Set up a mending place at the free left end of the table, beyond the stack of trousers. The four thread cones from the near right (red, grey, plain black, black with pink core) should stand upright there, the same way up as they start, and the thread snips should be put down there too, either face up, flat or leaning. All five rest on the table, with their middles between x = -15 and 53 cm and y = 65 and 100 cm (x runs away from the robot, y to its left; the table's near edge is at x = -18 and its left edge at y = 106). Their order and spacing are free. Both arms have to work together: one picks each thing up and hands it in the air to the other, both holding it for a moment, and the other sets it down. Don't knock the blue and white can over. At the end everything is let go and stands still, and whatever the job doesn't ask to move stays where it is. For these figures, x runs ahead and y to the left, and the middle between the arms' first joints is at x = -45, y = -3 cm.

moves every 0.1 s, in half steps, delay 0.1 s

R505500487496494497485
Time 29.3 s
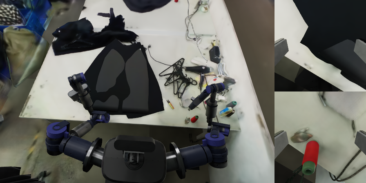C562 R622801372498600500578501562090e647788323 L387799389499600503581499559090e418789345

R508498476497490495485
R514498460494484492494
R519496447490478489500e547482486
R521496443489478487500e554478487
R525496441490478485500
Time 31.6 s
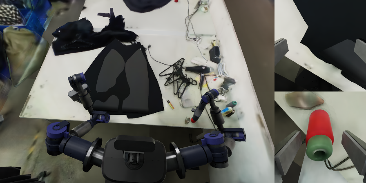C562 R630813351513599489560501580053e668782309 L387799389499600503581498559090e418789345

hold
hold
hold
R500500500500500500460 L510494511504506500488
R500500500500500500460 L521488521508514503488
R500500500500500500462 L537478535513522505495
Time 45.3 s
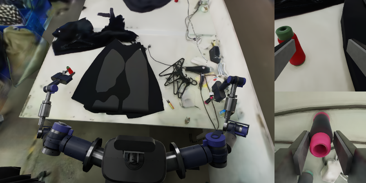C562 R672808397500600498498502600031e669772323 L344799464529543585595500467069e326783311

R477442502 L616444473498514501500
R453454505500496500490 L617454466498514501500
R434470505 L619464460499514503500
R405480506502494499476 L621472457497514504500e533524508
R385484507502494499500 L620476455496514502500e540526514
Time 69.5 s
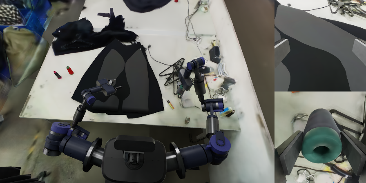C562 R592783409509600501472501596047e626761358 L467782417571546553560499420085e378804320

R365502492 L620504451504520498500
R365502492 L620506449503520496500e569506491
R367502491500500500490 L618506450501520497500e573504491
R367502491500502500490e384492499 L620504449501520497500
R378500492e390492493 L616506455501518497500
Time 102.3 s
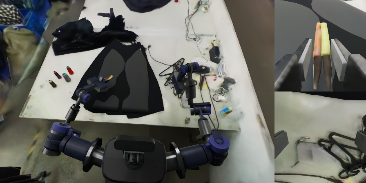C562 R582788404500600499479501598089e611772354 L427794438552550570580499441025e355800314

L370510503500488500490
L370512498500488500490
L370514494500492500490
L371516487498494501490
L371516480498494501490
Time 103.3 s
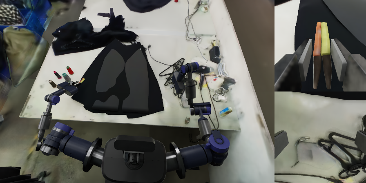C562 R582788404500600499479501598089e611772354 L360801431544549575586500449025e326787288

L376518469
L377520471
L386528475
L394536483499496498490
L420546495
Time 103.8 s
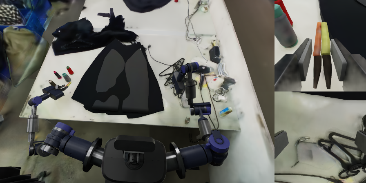C562 R582788404500600499479501598089e611772354 L329808424542550576587500451025e320782283

L444552503
L462556509
L471558514
L483546511
L492532506
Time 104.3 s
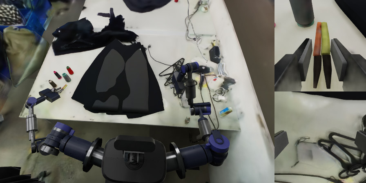C562 R582788404500600499479501598089e611772354 L318822426542550576588500452025e322784287

L497528504
L499528503
L500516500
L500504500
hold
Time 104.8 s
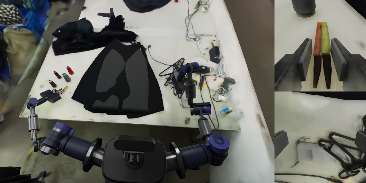C562 R582788404500600499479501598089e611772354 L317827427542550576588500452025e324786289

hold
L502500499500500500526
L502500499500500500526
L500500500500500500518
hold
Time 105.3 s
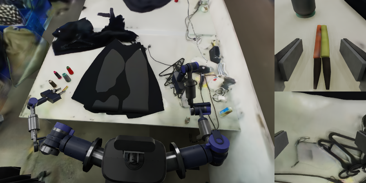C562 R582788404500600499479501598089e611772354 L318827427542550576588500452050e323785288

L498486496
L497472493
L495454489
L491442486
L490436485500500500540
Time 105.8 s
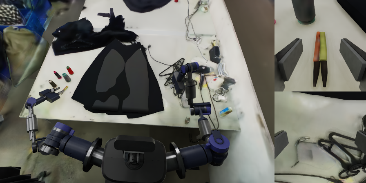C562 R582788404500600499479501598089e611772354 L317818425542550576588499452050e322784286

L492436484500500500540
L494450487501500502523e495494494
L493462490e499500498
L496480495
L499494498
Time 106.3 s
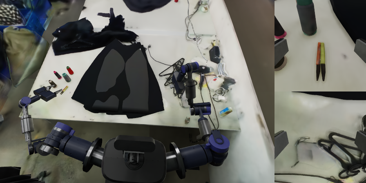C562 R582788404500600499479501598089e611772354 L315807422542549576588500452090e319781284

hold
hold
hold
hold
hold
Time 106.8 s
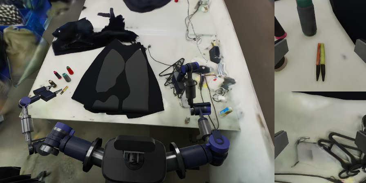C562 R582788404500600499479501598089e611772354 L315807422542549576588500452090e319781284

hold
hold
hold
hold
hold
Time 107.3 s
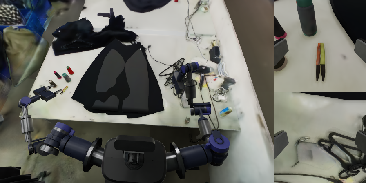C562 R582788404500600499479501598089e611772354 L315806422542549576588500452090e319781284

hold
hold
hold
hold
hold
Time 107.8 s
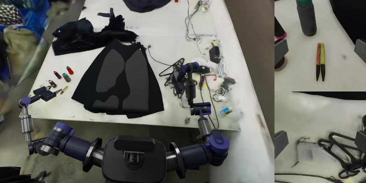C562 R582788404500600499479501598089e611772354 L315806422542549576588500452090e319781284

done
